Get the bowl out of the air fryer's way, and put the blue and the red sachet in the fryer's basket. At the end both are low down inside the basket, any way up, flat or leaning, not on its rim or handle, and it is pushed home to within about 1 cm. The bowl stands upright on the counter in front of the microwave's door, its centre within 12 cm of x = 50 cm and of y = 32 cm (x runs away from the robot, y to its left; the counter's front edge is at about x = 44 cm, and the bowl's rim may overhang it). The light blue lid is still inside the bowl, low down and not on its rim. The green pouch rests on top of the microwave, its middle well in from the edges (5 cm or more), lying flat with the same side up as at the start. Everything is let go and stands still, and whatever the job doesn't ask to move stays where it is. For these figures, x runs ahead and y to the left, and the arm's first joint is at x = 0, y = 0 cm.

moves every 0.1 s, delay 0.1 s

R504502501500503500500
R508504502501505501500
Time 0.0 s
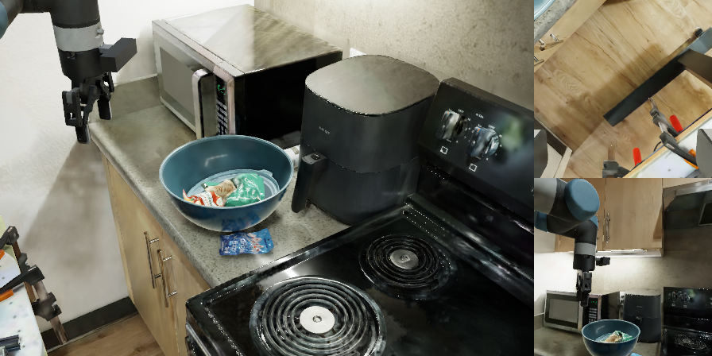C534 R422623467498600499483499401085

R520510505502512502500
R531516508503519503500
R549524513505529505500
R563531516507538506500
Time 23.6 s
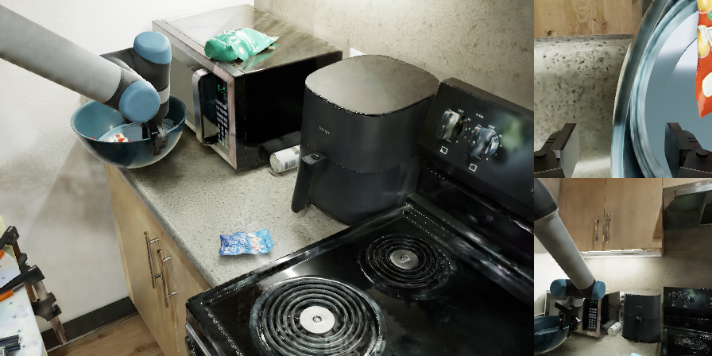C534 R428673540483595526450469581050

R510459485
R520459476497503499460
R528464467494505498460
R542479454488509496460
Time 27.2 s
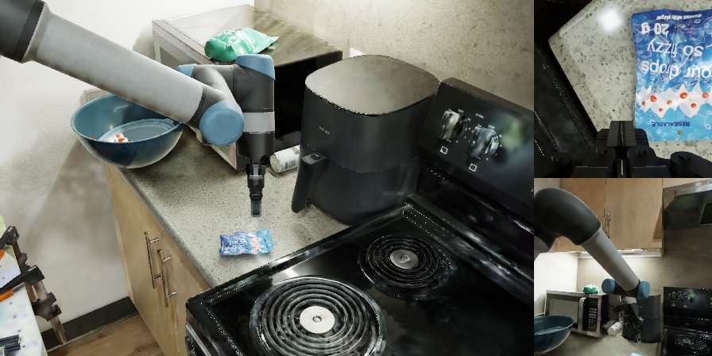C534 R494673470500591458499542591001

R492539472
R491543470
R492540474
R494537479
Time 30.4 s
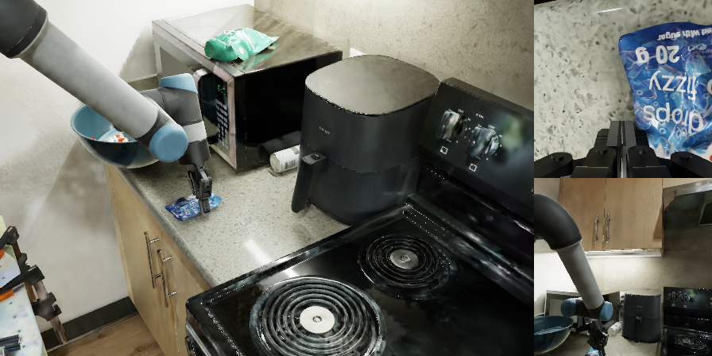C534 R464694500519591462459542581001

hold
hold
R502493498
R503486497
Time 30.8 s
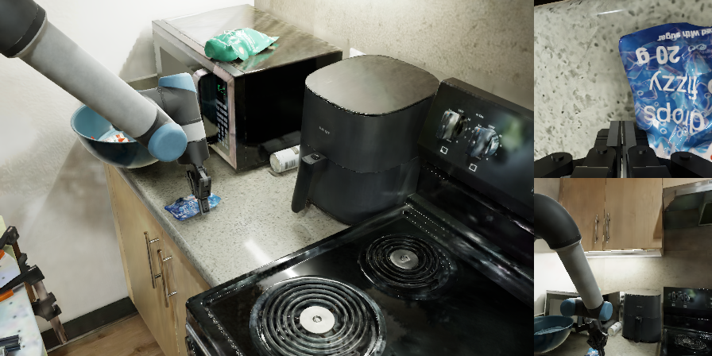C534 R464694500519591462458542581001

R509469494502500500499
R515453492504499500499
R534443489510496499540
R550437487515494498540
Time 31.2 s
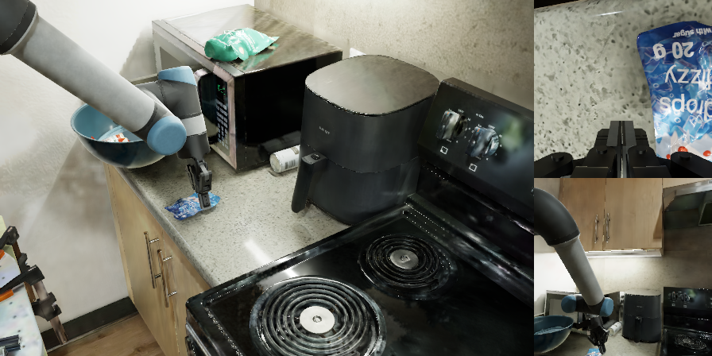C534 R466686499519592465457540581001

R566434485521491497540
R578433484524489497540
R584432484527488496537
R588431483528487496523
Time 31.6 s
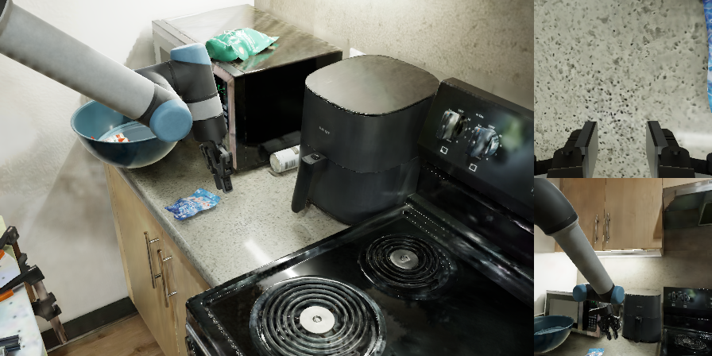C534 R481671496522596483451526583041

R584434484527488496511
R580438484525488496511
R569446485522490496500
R559454487519491497500
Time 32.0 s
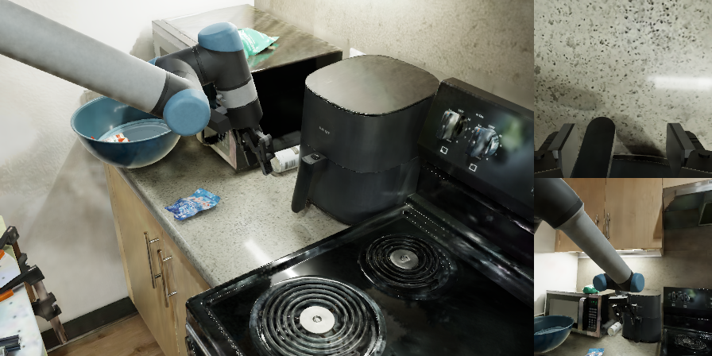C534 R500656493525596507443509582052

R545465489514494498500
R534475491510496498500
R522485493506498499500
R514492495503499500500
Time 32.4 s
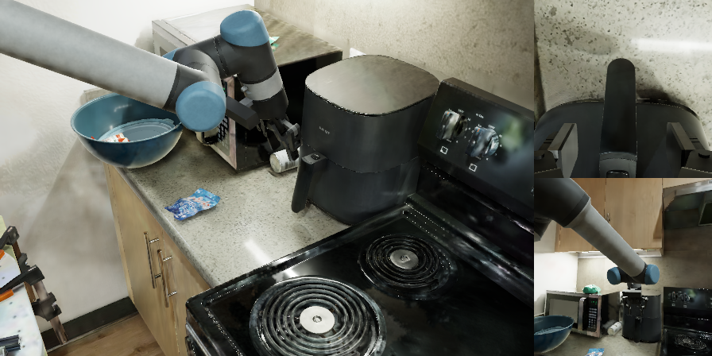C534 R510648492527594520439501579052

R508497496
R505499497
R504500497
R503501497
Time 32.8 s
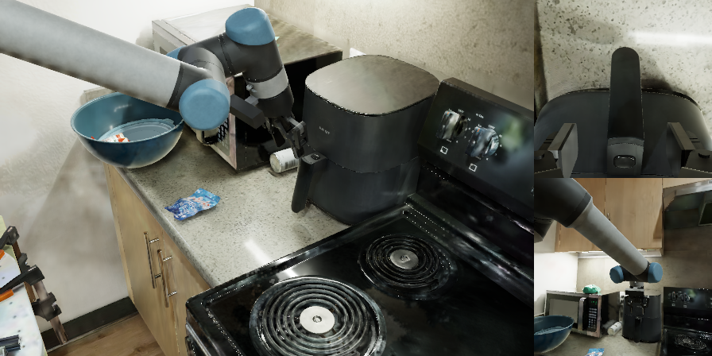C534 R511647491527594521438500579052

R503501498
R502501498
hold
hold
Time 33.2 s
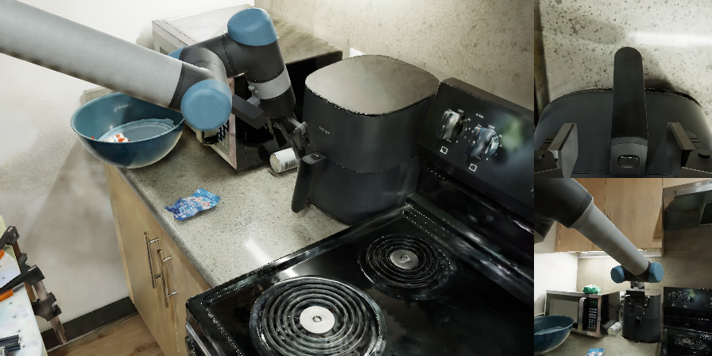C534 R512647491526594521439500579052

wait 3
R502504503
R505509506
R513521514500501499500
R520531522500502499500
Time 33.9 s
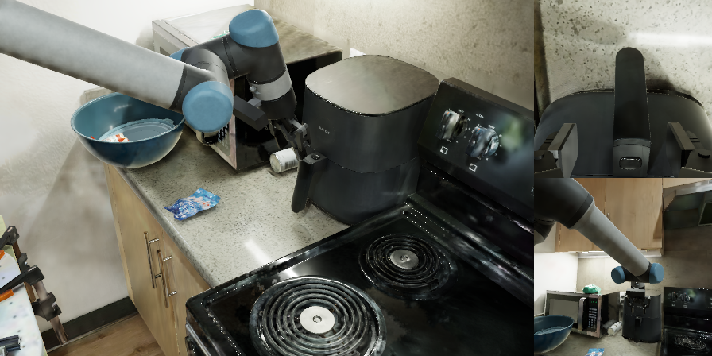C534 R513648491526594521439500579052

R523539526
R525543528500503500500
R522544525
R519543521
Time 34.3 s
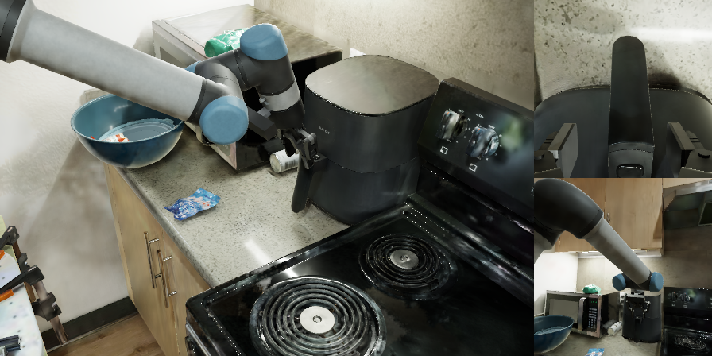C534 R518657496527594520440500580052

R514536516
R510529512
R506519508
R503511506
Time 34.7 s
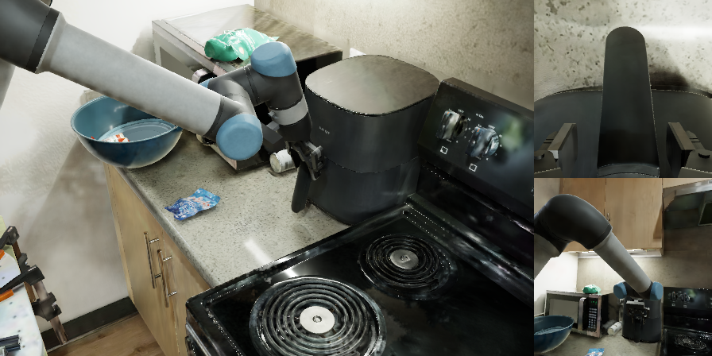C534 R522666500527594520441500581052

R501506504
R500503503
R500501503
hold
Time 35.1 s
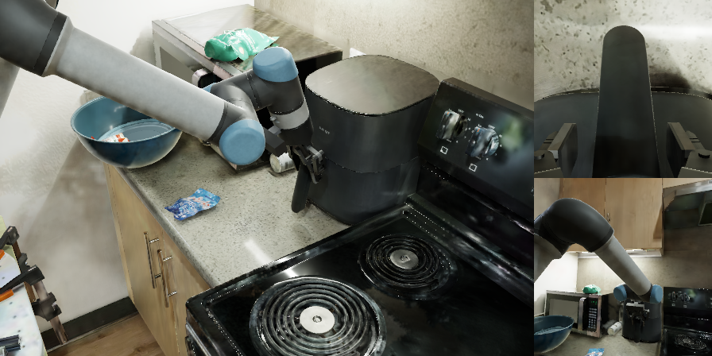C534 R522668500527594520441500581052

hold
hold
R500498499500500500460
R500498499500500500460
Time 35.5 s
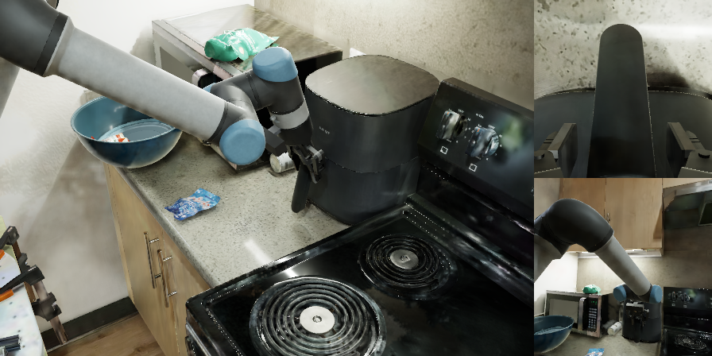C534 R522668501527594520441500581052

R500498499500500500460
R500498499
R500498499500500500462
R500498499501500500469
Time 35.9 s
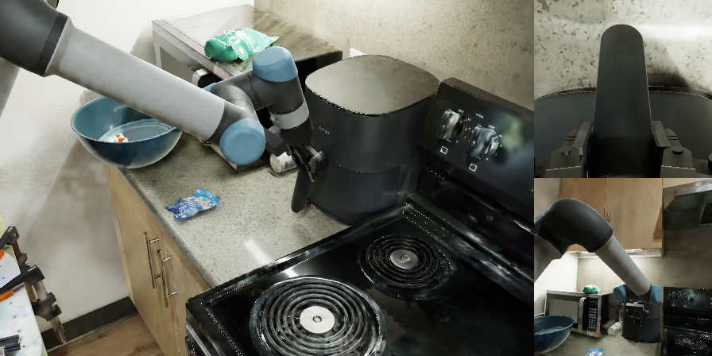C534 R522668501527594520441500581031

R495498495501500499469
R490497492501500499469
R477497482
R465498474
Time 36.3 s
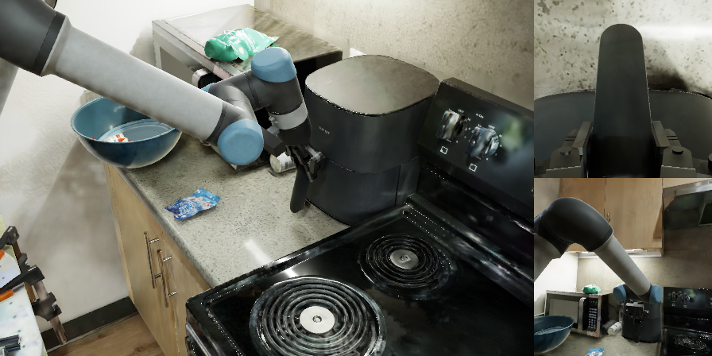C534 R521668500527594520441499581031

R454498466
R446499460
R442499457
R439500455
